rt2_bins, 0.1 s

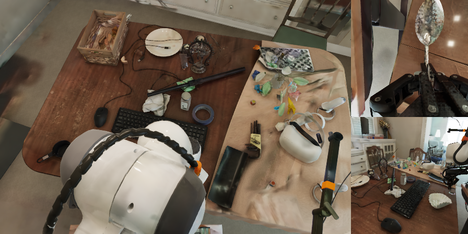R 247 -135 53, -15 8 -99, 99 9 -14, 9. Camera 52 -120 1071, 45 0 -89, 1 -100 0

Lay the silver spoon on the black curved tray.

0 128 128 128 128 128 128 254
